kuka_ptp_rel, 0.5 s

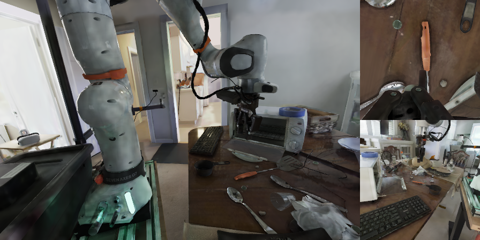R joints 0 -4 3 -143 5 139 2, 452 34 194, -4 5 -100, 5 100 5, 54. Camera 101 -444 431, 19 94 -27, 97 -22 -9

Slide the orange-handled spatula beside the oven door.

PTP_REL {A1 0.28, A2 11.48, A3 -0.58, A4 2.09, A5 -3.53, A6 10.61, A7 1.34}
GRIP(45.5)
